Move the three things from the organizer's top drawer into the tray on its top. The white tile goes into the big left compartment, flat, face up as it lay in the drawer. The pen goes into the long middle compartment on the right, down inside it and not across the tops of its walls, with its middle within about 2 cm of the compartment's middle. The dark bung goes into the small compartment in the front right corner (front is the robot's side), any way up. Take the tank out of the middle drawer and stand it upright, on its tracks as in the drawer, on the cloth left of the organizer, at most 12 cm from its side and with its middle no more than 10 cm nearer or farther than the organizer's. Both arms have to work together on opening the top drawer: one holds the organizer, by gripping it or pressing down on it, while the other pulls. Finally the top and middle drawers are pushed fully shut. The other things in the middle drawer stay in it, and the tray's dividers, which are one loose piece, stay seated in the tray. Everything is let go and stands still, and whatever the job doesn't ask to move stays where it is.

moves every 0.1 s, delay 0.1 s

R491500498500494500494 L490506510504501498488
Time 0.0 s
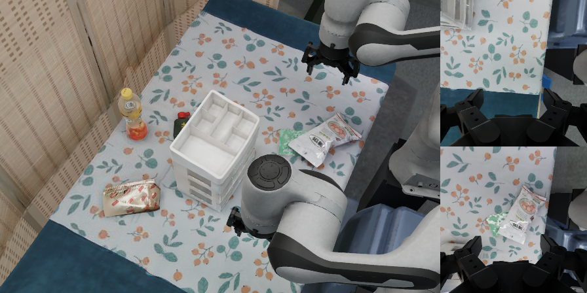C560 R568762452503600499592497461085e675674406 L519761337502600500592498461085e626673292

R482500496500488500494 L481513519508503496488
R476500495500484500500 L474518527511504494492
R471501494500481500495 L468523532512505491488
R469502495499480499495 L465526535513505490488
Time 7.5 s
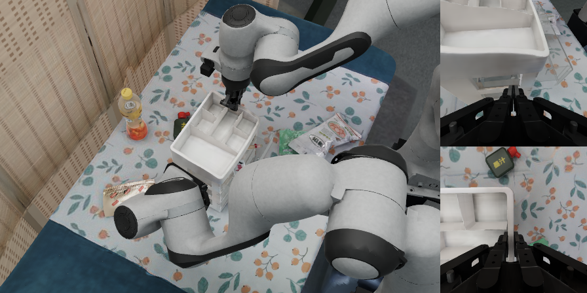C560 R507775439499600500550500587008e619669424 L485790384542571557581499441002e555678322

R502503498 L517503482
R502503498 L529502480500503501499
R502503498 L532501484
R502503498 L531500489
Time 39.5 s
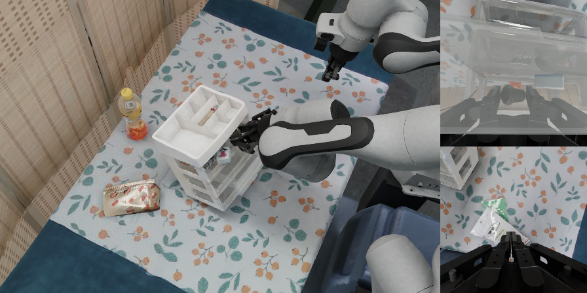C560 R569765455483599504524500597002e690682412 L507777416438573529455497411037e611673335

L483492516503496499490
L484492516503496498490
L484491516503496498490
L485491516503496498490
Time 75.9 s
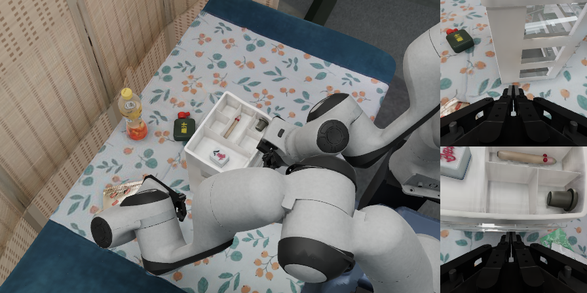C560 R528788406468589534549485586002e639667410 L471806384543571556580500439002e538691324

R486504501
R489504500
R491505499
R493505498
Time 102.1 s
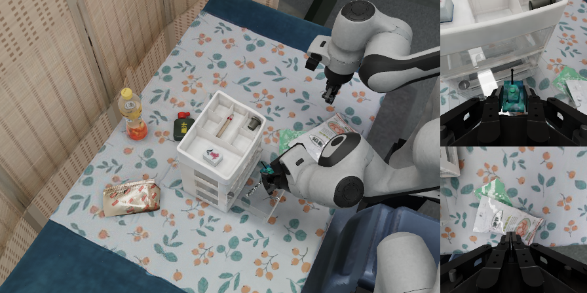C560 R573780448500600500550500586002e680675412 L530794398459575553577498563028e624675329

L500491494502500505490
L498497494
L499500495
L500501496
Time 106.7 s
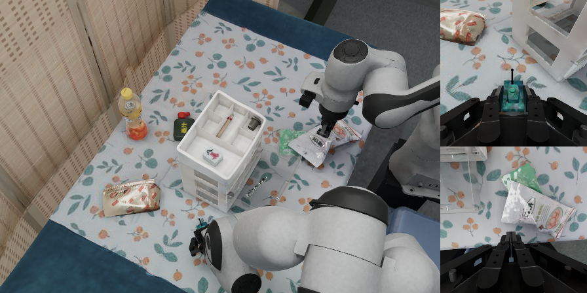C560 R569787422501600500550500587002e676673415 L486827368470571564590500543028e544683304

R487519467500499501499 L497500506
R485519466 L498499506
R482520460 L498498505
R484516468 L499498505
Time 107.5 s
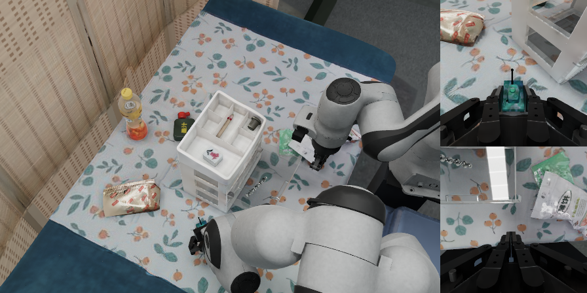C560 R563794403501600501549499587002e661668416 L485827370470570564590500543028e543684305

R470523473
R466524474
R462524475
R460520486 L500500500500499500522
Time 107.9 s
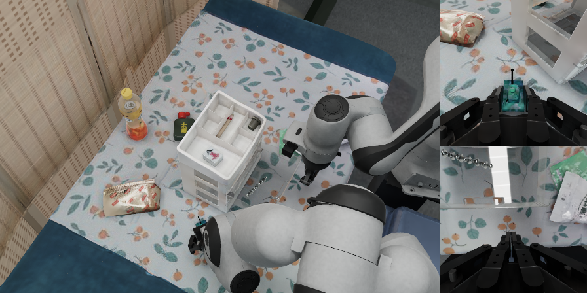C560 R556799394501600500549500587002e648666415 L485827370470571564591500542028e543684306

R460517500 L500500500500499500522
R455513515506499507499 L500500500500500500522
R451511524512499512499 L500500500500500500513
R449510528517498516499 L501497498
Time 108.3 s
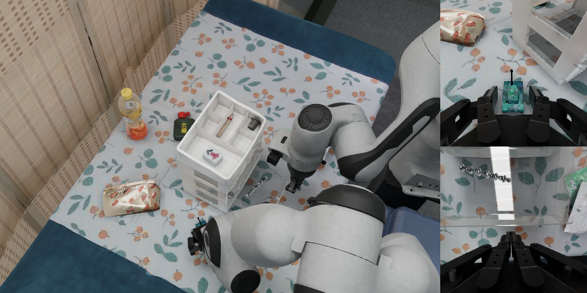C560 R546802393499600502549499587002e636666414 L485827370469571564590500543048e543684306

R450510525518498518499 L503494495
R451510523518497519499 L505482490500501500512
R451510521516497519499 L507471485500501500512
R463510513510498514499 L508471486500501500508
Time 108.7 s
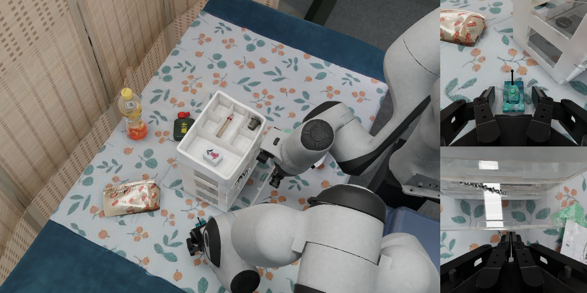C560 R534802402482595524549488586002e629667415 L485826369470571564590500543058e544683306

R469510508506498510499 L511466484500500500512
R474509505503498507499 L515466485500501500512
R476508505503498506499 L517466487501501500508
R482508504502498504499 L516473490
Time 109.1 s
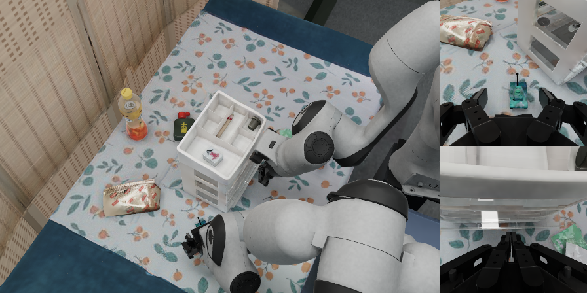C560 R525803406471590532550486585002e622669416 L484819366469571563590500544074e551678306

R486508504 L516477490501501500511
R489508504 L515480491501502500512
R491508504 L515482492501502499508
R492508505 L514483492
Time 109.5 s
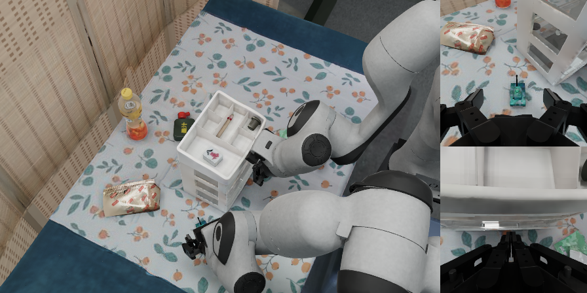C560 R522803406468589533550486585002e620669417 L485813364468571563590501544085e559674308

R493508505 L513484493
R493508505 L513485493
R493508505 L514486493
R493508504 L514488494
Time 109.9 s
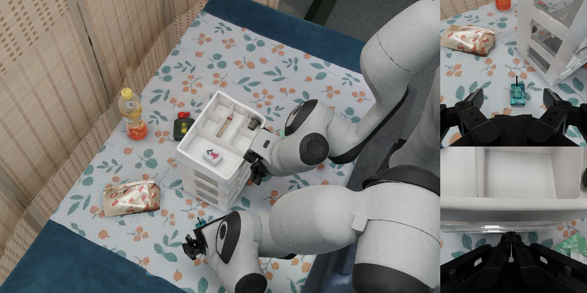C560 R521803407468589533551486585002e619669417 L486810362468571563590501544085e563672309

R494508504 L513491495
R496508503 L513493496
R497508503 L512495496
R497508503 L511497497
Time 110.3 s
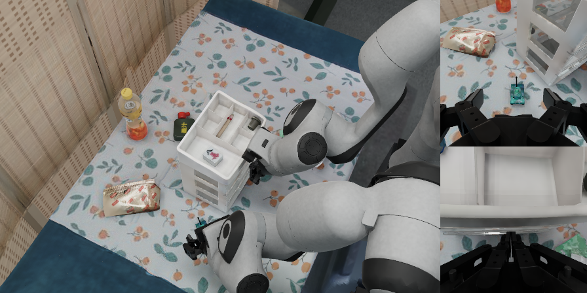C560 R520803407468589533551486585002e618670418 L486808362468571563590501544085e567671310

R497507502 L511497497
R498506501 L511497497
R498503500 L509497497
L506498497
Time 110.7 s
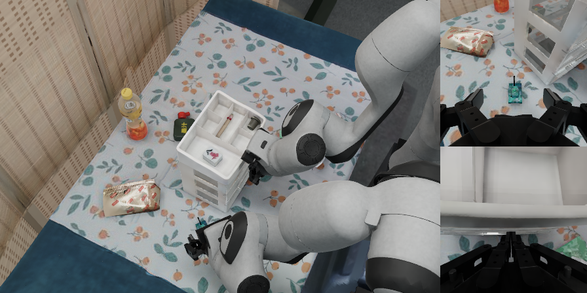C560 R519805408468589534549485586002e616670418 L488808361469571564590500543085e568670310

L503498499
hold
hold
hold
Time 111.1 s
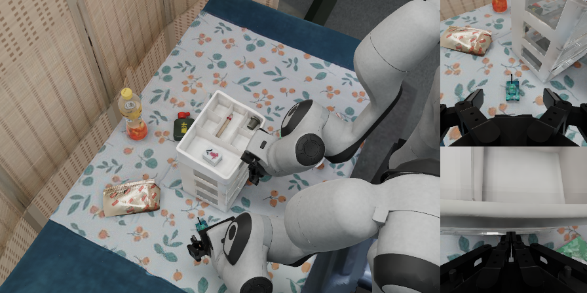C560 R519805408469589533549485586002e616670418 L490807361470571564590500543085e570670311

hold
hold
hold
hold
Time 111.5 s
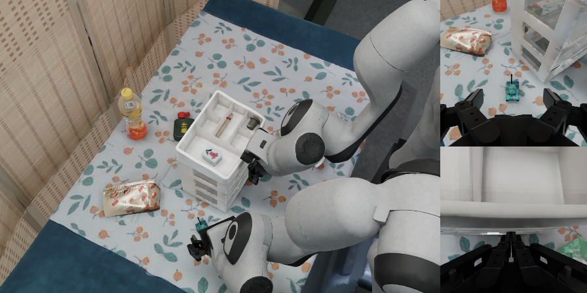C560 R519805408468589533549486586002e616670418 L490807361470571564590500543085e570670311

hold
hold
hold
hold
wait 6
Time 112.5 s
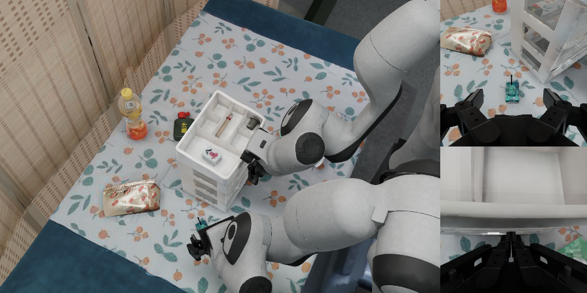C560 R519805408468589533549486586002e616670418 L489807361470571564590499543085e570670311

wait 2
R500499501
R498499501
R496500502
R494500502
R492500503
R490500503
R490500504
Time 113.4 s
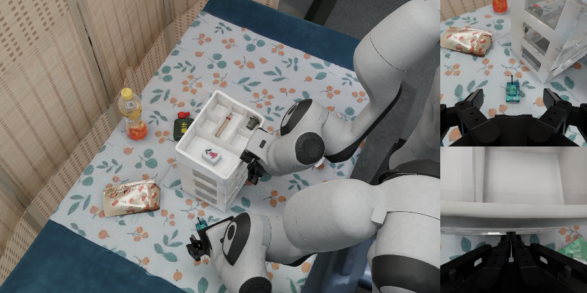C560 R518805408468589533549486586002e616670418 L489807361470571564590499543085e569670311

R489502504
R491503504
R493504504
R494505504
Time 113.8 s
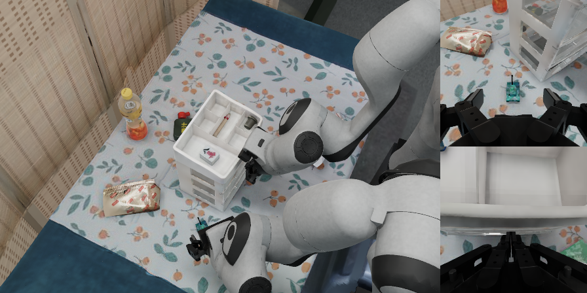C560 R517804408467589532550487586002e615670418 L489807361470571564590500543085e569670311

R495505504
R495505503
R495505503
R496505503
R497505503
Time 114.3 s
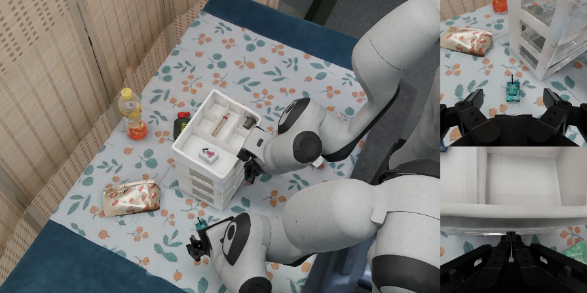C560 R516804408467589532550487586002e615671418 L489807361470571564590500543085e569670311

R499504503
R501503502
R502502502
R502501501
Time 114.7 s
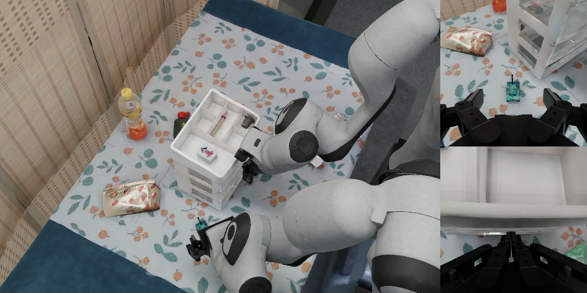C560 R515805409468589532549487586002e613671419 L489807361470571564590500543085e569670311

R502500501
R502500501
R502499501
R507502497501499506499
R512505494501499512499
R516511491500500516499
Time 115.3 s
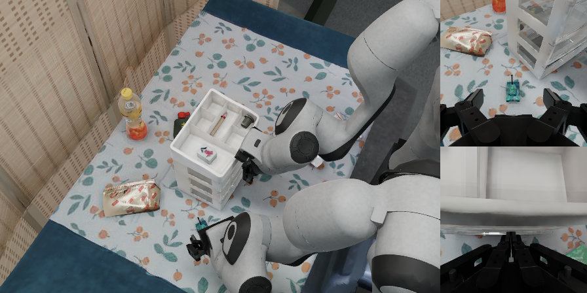C560 R515805409465588533548486587002e613671419 L489807361470571564590500543085e569670311

R520516487498500517499
R518523486496500512499
R515529486495501507499
R510531489495502503499
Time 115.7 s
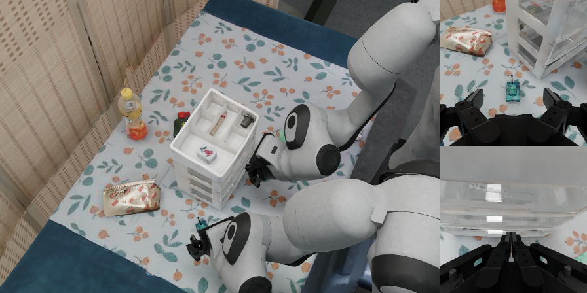C560 R518809409452580535547490588002e612672419 L489807361470571564590500543085e569670311

R507530491496502501499
R503526493497502500499
R501518492497502501499
R500511492497502501499
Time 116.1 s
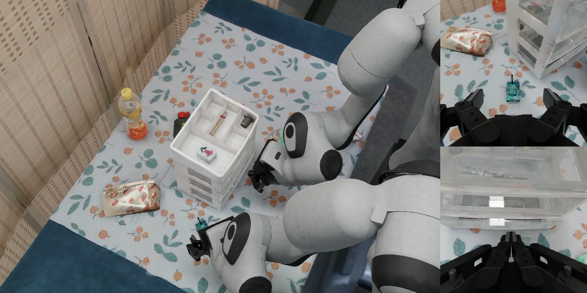C560 R519817408451581533547492588002e606674420 L489807361470571564590500543085e569670311

R498505493498502501499
R496502496498502501499
R495501497
R494501498
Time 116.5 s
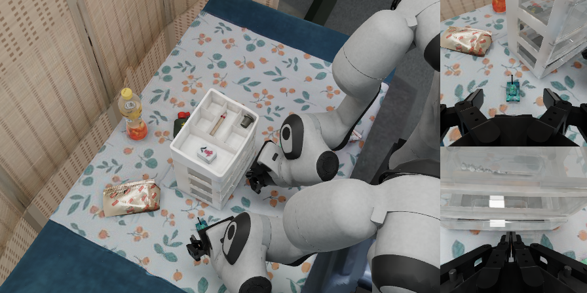C560 R518819409451581533548493587002e604676420 L489807361470571564590500543085e569670311

R496502497
R497503497
R496503497
R497503496
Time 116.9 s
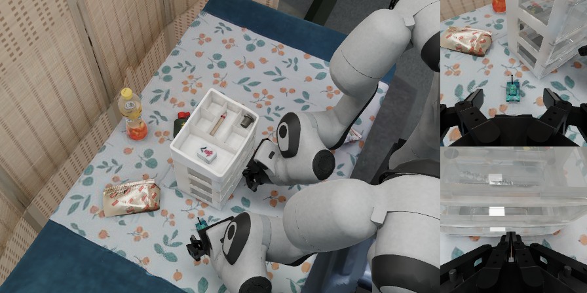C560 R515818410451580534549493587002e603676420 L489807361470571564590500543085e569670311

R499503496
R499502496
R499502496
R500502496
R500502496
R500502496
R500502496
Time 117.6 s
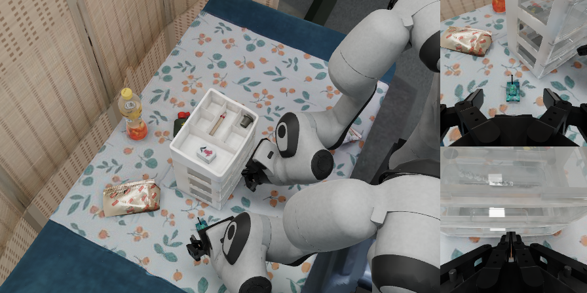C560 R515819410451580534549494587002e602677421 L489807361470571564590500543085e569670311

R500501496
R500501496
R501500497
R501500497
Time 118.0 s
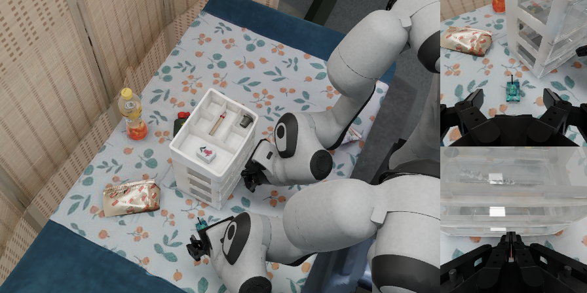C560 R515819410451581533549494587002e601677420 L489807361470571564590500543085e569670311

R502499498
R502499499
R502500499
R502500500
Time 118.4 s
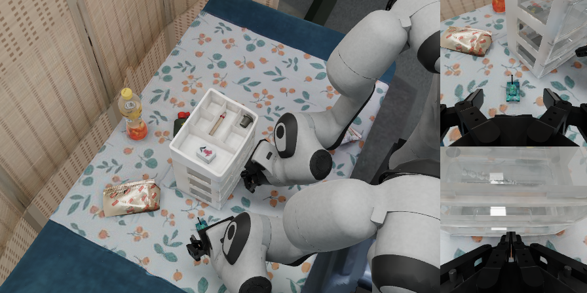C560 R515819409451581533549494587002e602677420 L489807361470571564590500543085e569670311

R502500500
R502500500
R502500500
R502500500
R502500500
R502500500
R502500500
R502499500
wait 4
R508494496
R515490492
R521483489499500500540
R525476488498501499540
R525466490497501496540
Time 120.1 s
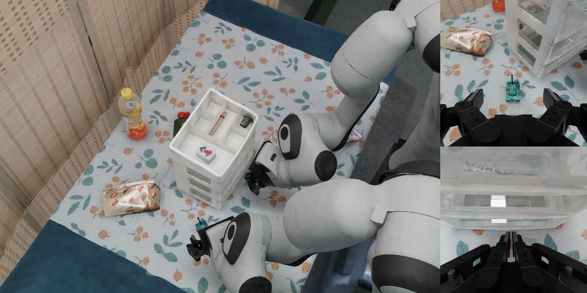C560 R518818407452582532549495587009e604675419 L489807361470571564590500543085e569670311

R524460493496500493540
R523455496495499491540
R523453498495499491540
R518465502497498494540
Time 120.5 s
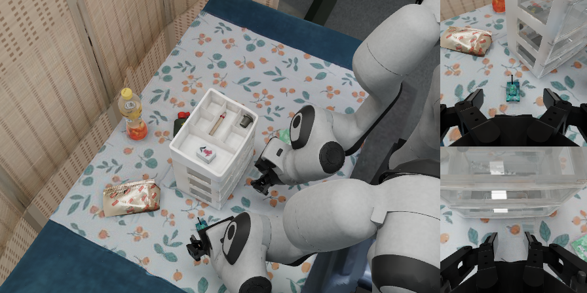C560 R524809402459587527550497586044e616671418 L489807361470571564590500543085e569670311

R513478504499498497537
R510490505500498498528
R507499504500498498519
R505501503500499498511
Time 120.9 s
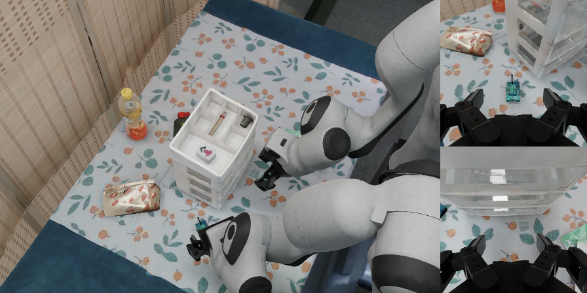C560 R527801402461589525550497587079e626668416 L489807361470571564590500543085e569670311

R503501502
R501500502
R500499502
hold
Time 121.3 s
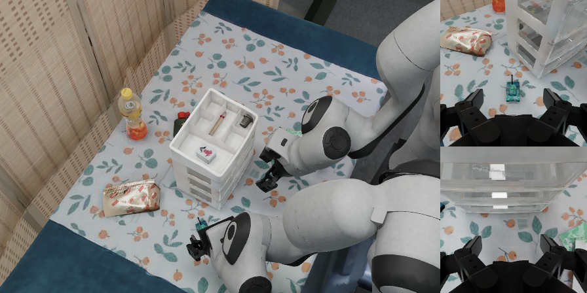C560 R528802403462589525549497587085e626668416 L489807361470571564590500543085e569670311

hold
hold
hold
hold
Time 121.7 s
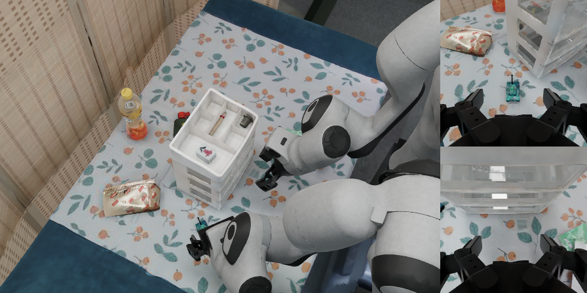C560 R528802403462589525549497587085e627667416 L489807361470571564590500543085e569670311

hold
hold
hold
hold
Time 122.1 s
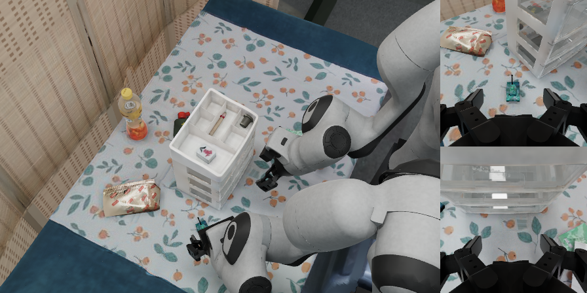C560 R528802403462589525549497587085e627667416 L489807361470571564590500543085e569670311

hold
hold
hold
hold
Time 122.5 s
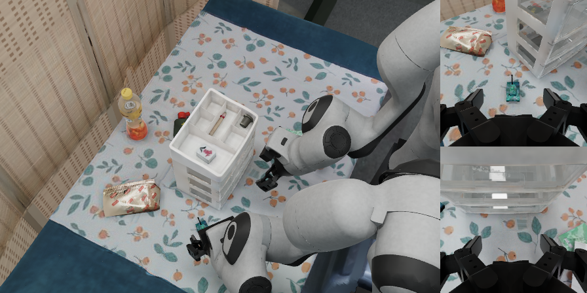C560 R528802403462589525549497587085e627667416 L489807361470571564590500543085e569670311

hold
hold
hold
hold
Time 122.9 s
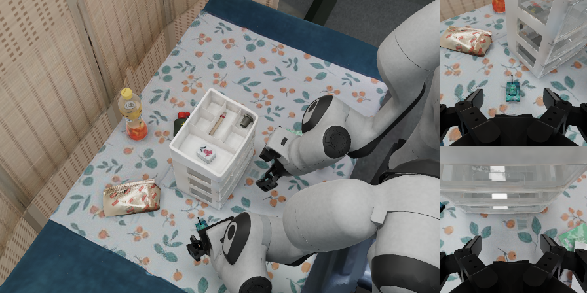C560 R528802403462589525549497587085e627667416 L489807361470571564590500543085e569670311

done
